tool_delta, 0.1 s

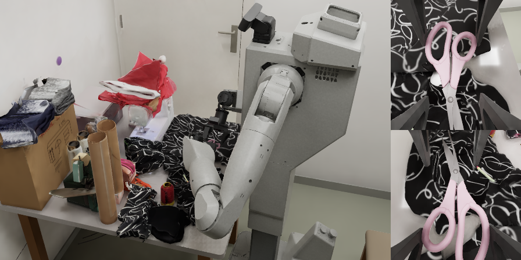R 83 1183 1625, -27 73 -63, -92 -1 38, 71. L 53 1169 1540, 27 71 66, 92 0 -38, 53. Camera 1323, 0 56 83, 100 0 0

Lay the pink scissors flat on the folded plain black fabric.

R500500500500500500459 L503497519501500500502
